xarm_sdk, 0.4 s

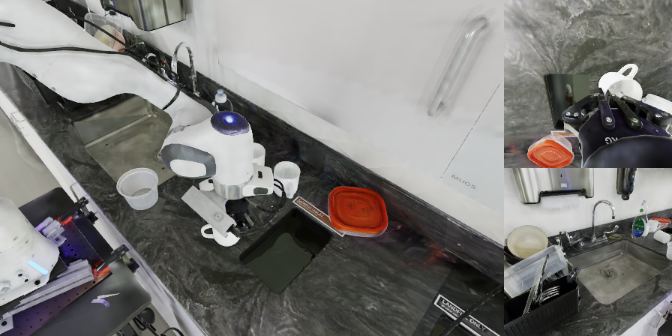R 418 -390 222, 0 0 -100, 1 100 0, 6. Camera 102 -749 924, 51 49 -71, 70 -72 1
arm.set_servo_cartesian([417.7, -390.4, 221.8, -179.9, 0.2, 179.2])
arm.set_gripper_position(60)

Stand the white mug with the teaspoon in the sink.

arm.set_servo_cartesian([416.6, -387.5, 239.4, -180.0, 0.1, 179.3])
arm.set_gripper_position(0)
